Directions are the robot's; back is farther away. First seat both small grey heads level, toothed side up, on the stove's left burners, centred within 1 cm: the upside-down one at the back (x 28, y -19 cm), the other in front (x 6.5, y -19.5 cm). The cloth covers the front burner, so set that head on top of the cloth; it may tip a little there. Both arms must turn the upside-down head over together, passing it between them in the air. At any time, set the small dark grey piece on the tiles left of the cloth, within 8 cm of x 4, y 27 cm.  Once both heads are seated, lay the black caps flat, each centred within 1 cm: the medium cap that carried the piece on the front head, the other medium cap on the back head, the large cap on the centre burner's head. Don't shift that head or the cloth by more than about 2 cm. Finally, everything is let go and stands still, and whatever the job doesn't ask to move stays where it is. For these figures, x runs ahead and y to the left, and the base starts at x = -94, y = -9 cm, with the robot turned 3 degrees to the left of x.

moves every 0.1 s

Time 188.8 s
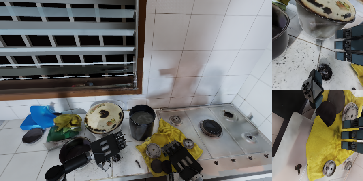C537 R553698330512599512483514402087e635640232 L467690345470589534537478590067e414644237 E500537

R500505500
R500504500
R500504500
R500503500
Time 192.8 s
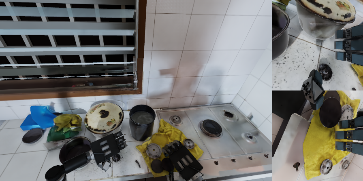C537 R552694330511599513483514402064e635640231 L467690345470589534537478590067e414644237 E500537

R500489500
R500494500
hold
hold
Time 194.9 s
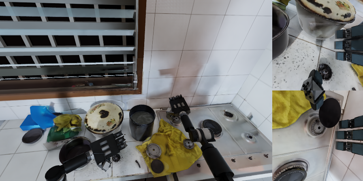C537 R573685416523597502445515418064e594643284 L467690345470589534537478590067e414644237 E500537

hold
hold
R506501501
R511502501
R514503501
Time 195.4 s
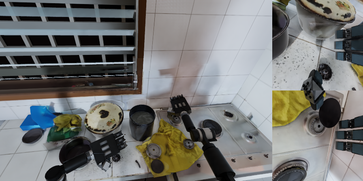C537 R575685417523597503445515418064e596643284 L467690345470589534537478590067e414644237 E500537

R513503501
R512504501
R512506501500500501500
R511505501
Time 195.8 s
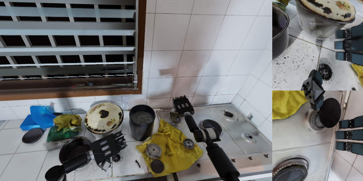C537 R580687417522598502445514418064e600643285 L467690345470589534537478590067e414644237 E500537

R508503501
R506505501
R506507500
R506506500
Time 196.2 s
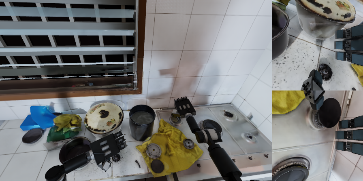C537 R583690417522598502445514418064e603644285 L467690345470589534537478590067e414644237 E500537

R505505501
R503503501
R501503500
R501505500500500501500
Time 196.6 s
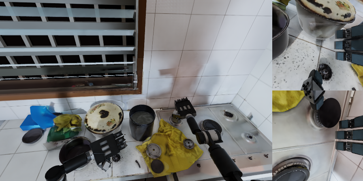C537 R584692417522598502445514418064e603643286 L467690345470589534537478590067e414644237 E500537

R501505500
R502504500
R501503501
R501503501
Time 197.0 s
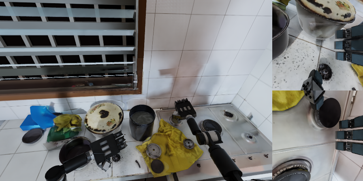C537 R584694417521598502444513418064e604643286 L467690345470589534537478590067e414644237 E500537

R501503500
R501502500
R500502500
R500502500
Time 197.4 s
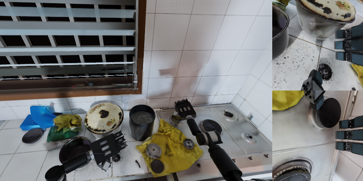C537 R585695417521598502445513418064e604643286 L467690345470589534537478590067e414644237 E500537

R500502500
R500502500
R500502500
R500502500
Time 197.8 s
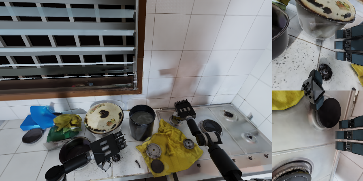C537 R585696417521598502445513418064e604643287 L467690345470589534537478590067e414644237 E500537

R500502501
R500502501
R500502500
R500503500
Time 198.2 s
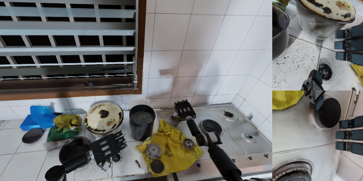C537 R585697417521598502445513418064e604643287 L467690345470589534537478590067e414644237 E500537

R500502500
R500501500
hold
hold
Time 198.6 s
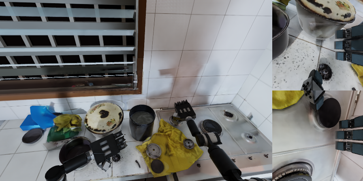C537 R585697417521598502445513418064e603643287 L467690345470589534537478590067e414644237 E500537

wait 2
R500500500500500500525
R500501500500500500525
R500501500500500500506
hold
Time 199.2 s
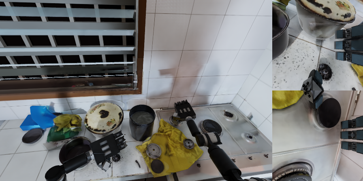C537 R585697417521598502445513418087e603643287 L467690345470589534537478590067e414644237 E500537

hold
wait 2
R500494500
R500488500
R501486500
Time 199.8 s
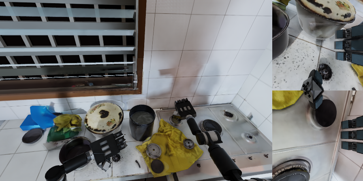C537 R585694418521598503444514418087e604643287 L467690345470589534537478590067e414644237 E500537

R500487499
R500487499
R500491500
R501497500
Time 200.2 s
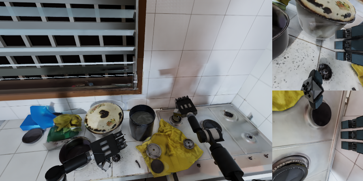C537 R585688418521598503445515418087e605644286 L467690345470589534537478590067e414644237 E500537

hold
hold
hold
R490497494503498500500e499503493
R467488479510493498500e495508475
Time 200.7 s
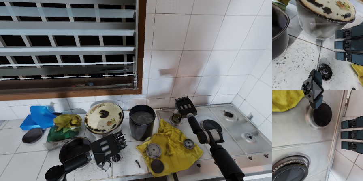C537 R582687415522597507447518417087e604645282 L467690345470589534537478590067e414644237 E500537

R445475460517490498500e492512455
R436464442520491500500e490512442
R444456434520494503500e491508438
R462458439517498505500e493503445
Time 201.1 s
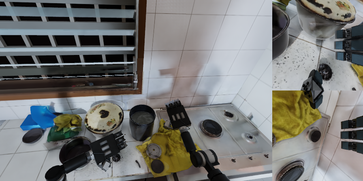C537 R560673395521591535456541420087e601649262 L467690345470589534537478590067e414644237 E500537

R481472460510501504500e495500465
R494490484503501502500e498499486
R499500497
hold
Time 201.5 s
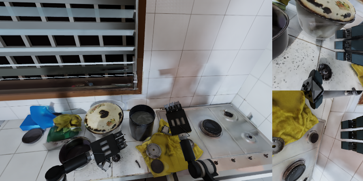C537 R554666384518589543454546424087e599648251 L467690345470589534537478590067e414644237 E500537

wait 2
R493510487498499500500e499499491
R477534452493499501500e495497468
R463557412486499501500e490490443
R458564384481500502500e487481427
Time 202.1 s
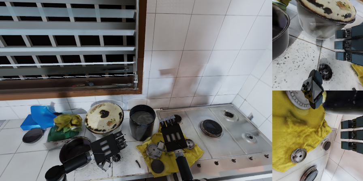C537 R544682359518594530455535418087e597645237 L467690345470589534537478590067e414644237 E500537

R464556376480502502500e487473427
R474540391482503502500e489471439
R485521429488502501500e493479462
R494507472495501500500e498491485
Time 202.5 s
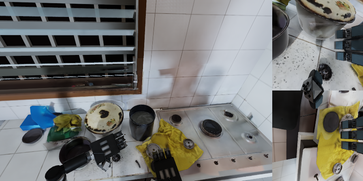C537 R534697320517598508452516413087e593636215 L467690345470589534537478590067e414644237 E500537

R499501496
hold
hold
hold
R502504500
